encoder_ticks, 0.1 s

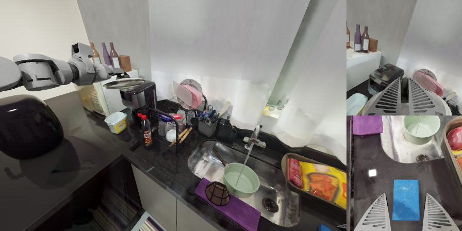R joints -128 -65 49 -87 23 -10 54, 222 -599 218, 23 20 -95, 66 -75 0, 99. L joints 0 83 38 -114 -111 24 19, 742 263 706, 91 -31 -27, -24 -93 27, 16. Base. Camera 60 25 894, 84 -2 -54, -3 -100 -1
594,1313,2601,1062,2311,1939,2657,99,2053,2988,2477,750,784,2318,2265,16,0,0,2048

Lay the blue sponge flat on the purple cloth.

601,1309,2587,1071,2313,1946,2652,100,2053,2988,2477,750,784,2318,2265,0,0,0,2048
